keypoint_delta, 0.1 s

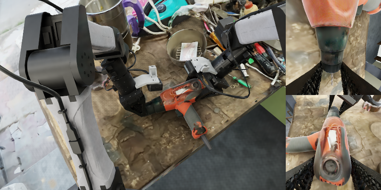R 22 637 355, -75 62 -25, -32 0 95, 69. L -146 637 302, 24 89 -38, 27 -44 -86, 39. Camera 677, -19 86 48, 98 22 0

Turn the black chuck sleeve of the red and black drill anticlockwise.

R501499500495500511504501487 L493512519520428447534446401
